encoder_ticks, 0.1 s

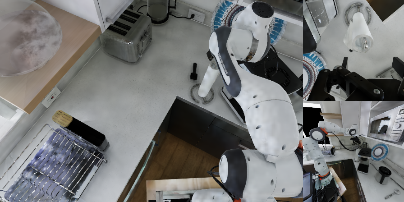R joints -6 -2 -2 -102 7 114 -25, 613 -52 365, 24 6 -97, -26 97 0, 87. Camera 7 275 1143, 45 -1 -89, -3 -100 0
1984,2021,2030,892,2124,3340,1769,87

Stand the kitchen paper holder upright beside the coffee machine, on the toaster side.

1983,2010,2031,883,2120,3334,1779,87
